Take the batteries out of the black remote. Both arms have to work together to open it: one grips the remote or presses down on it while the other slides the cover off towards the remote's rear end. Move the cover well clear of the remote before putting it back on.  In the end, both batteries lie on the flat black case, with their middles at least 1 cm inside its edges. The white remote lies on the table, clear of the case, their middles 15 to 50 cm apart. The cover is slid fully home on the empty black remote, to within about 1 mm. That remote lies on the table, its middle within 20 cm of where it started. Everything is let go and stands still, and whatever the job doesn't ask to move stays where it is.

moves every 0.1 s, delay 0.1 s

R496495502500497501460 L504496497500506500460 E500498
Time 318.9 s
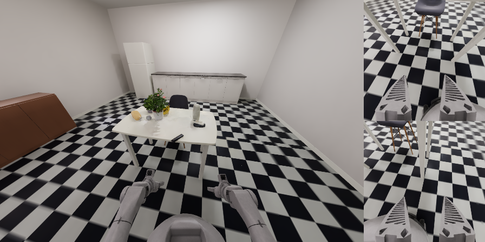C533 R564721345502588548600498500119e552614230 L445715353499585553600501499119e433613232 E500533

R493491504500493502460 L507492494500511499460
R493491504500493502478 L505493493499511499461
R494490505500493501500 L505493492499512500486
R491488505500492500500 L507491492500513500494
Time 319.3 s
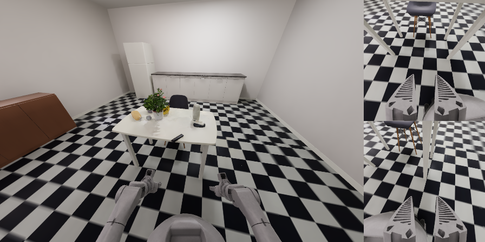C533 R561718346495588547600500509076e555614230 L448712352508585552599500484059e427611231 E500533

R493489505500493500500 L505492492500512500500
R494489505500494500500 L506492492500512501500
R492488505500493500500 L508491492500513501500
R493490505500493500500 L506492493500511500500
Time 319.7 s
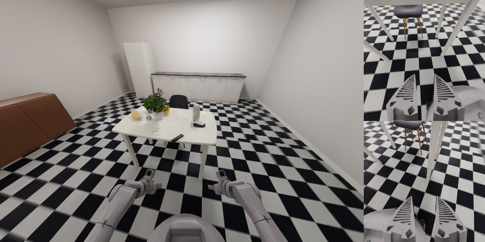C533 R558715348491588547599501517076e560614231 L451709349516585550595500469059e419609231 E500533

R494490505500493500500 L505492494500512500500
R492488506500492500500 L508491493500514500500
R493489506500493500500 L506491494500512501500
R494489506500493499500 L506490495500511501500
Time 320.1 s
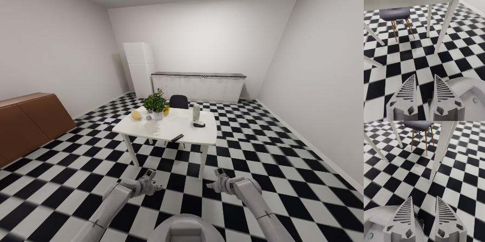C533 R555710350486588545596500528076e565614233 L453706346525585546588500452059e409604233 E500533

R492488505500493500500 L508489495500513500500
R493489505500494500500 L507490496501512500500
R493489505500493500500 L507490496501512500500
R491488505500492500500 L509490494500513500500
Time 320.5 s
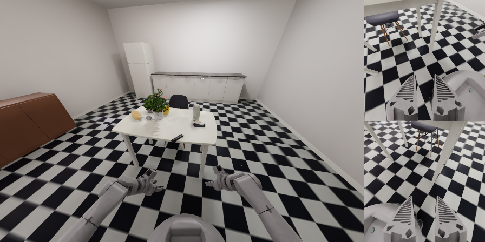C533 R552707351482588543593500537076e570614236 L457702343533585541578500438059e403599236 E500533

R494489505500493500500 L507490496500512500500
R493489505500493500500 L506490496501512500500
R492488505500493500500 L508489495501513500500
R494489505500494500500 L507490495500512500500
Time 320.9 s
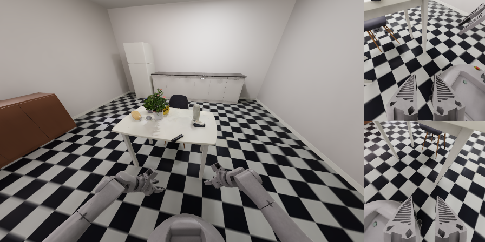C533 R549703353478588541588500547076e575613239 L460699340539585535566500425059e397595240 E500533

R494489505500493500500 L507490496500512501500
R492488505499492500500 L507489495501513501500
R494489506500493499500 L505490497501512500500
R494488507500493499500 L506491497501512500500
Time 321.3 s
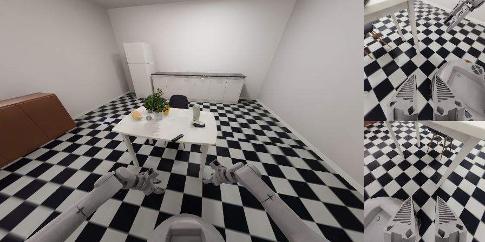C533 R546699354474589538583500555076e580612243 L463695338545585527552500415059e393590244 E500533

R492488505500493500500 L506491495500513501500
R494488506500494500500 L504491496500511501500
R493489505500493500500 L503490498501511501500
R493488506500492500500 L505491495501513501500
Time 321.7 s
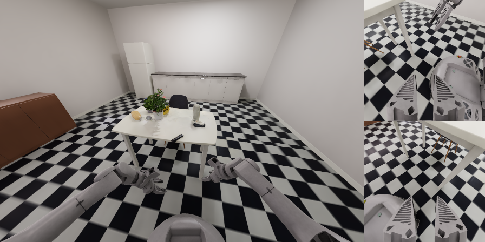C533 R543695355471589535578501563076e584611248 L467691335548585519537500407059e390586249 E500533

R494489506501493500500 L504492497501512501500
R493488507501493500500 L504491497501512500500
R491488506500492500500 L505490496500513500500
R493487508501494500500 L504492497500511501500
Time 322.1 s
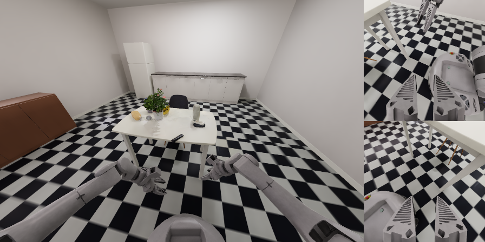C533 R539691356467589532570501571076e588609253 L470688332551585510520499402059e389583254 E500533

R494488508501494500500 L504491499501511501500
R491488505500492500500 L506490496501513501500
R494488506500493500500 L504491497501512500500
R495488508500493500500 L504491498501511500500e496486519
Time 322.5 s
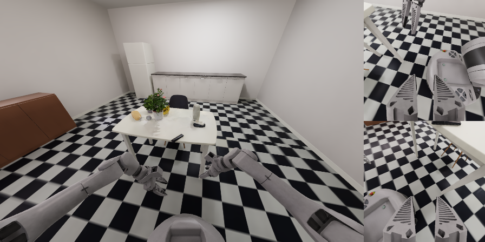C533 R537687358465589529564500577076e591606258 L473684330552585502503500400059e388581259 E500533

R492488507500492500500 L505491495501513501500e497484522
R494488507501494500500 L502488502502511501500
R494488507501494500500 L504488501501511500500
R492488505500492500500 L505490496500513500500
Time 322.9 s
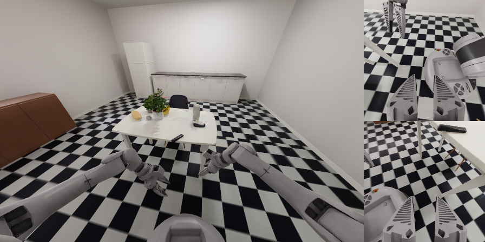C533 R534683359462589525556501583076e593603263 L475681327551586493487500401059e388577266 E500533

R494488508501493500500 L506491497501512500500e500487520
R495488509501494499500 L506490499501511501500e500484522
R494488507500493499500 L503486503502512501500
R496488509501493500500 L505487502502511500500
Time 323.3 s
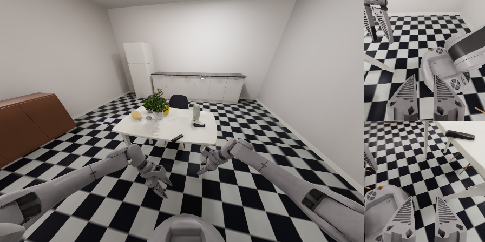C533 R530679360460589520547502588076e595601269 L478678324549586484469500405059e389574273 E500533

R497488510502493500500 L506491498501512500500
R495489508501493499500 L507491495500513500500e505488522
R496489508501494499500 L507491497501511500500e504484523
R495487509501493499500 L504486506503511500500
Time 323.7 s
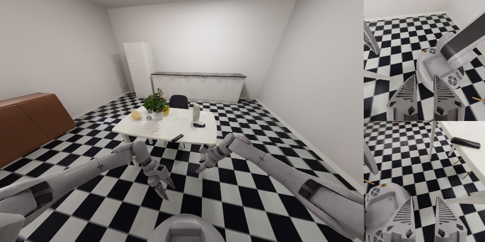C533 R528676362458589517539501592076e595598273 L481676320546586476455499411059e391572279 E500533

R494488508501492499500 L507486500502513500500
R496488510501494500500 L506490498501511500500
R496488509501494500500 L507491497500511500500e508488521
R494488507501492499500 L507491495500513500500e509480527
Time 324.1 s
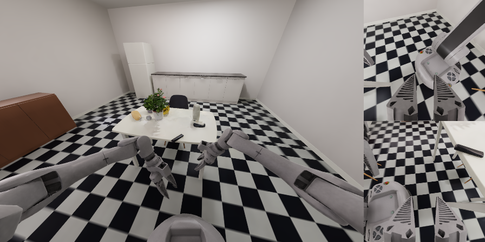C533 R525672364457589512529502596076e595595279 L484672317540586468439499420059e394568286 E500533

R494488507501493499500 L506486505502511500500
R493488509501493500500e504486516 L506486506503511500500
R493488508501493500500e504484518 L508488497501513500500
R496485512502494500500 L507488499501512499500
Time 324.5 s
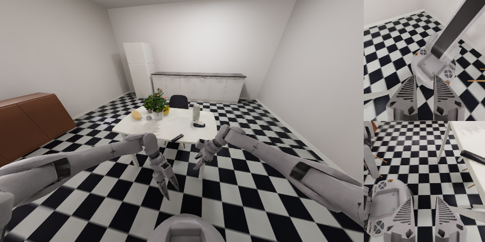C533 R522668365456590507519501598076e595591285 L487668314534586462426499432059e398562295 E500533

R495486509501493500500 L507487503502512499500
R492487506500492500500 L507488499501513500500
R493488507501494500500 L507488500501511500500
R493488508501494499500e501483516 L508487502502511500500
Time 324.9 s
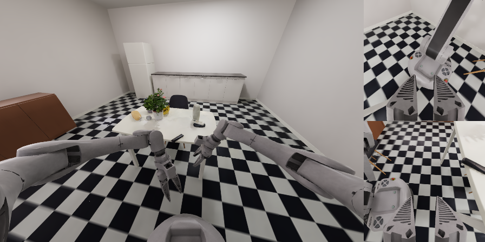C533 R519663367455589503510501600076e595586290 L489665313528586457416500445059e403556303 E500533

R493489506501492499500e501480518 L508488497501513500500
R495483513502494500500 L508488499501512499500
R494485510501494500500 L508488500501512499500
R491487505501492500500 L507489497501513500500
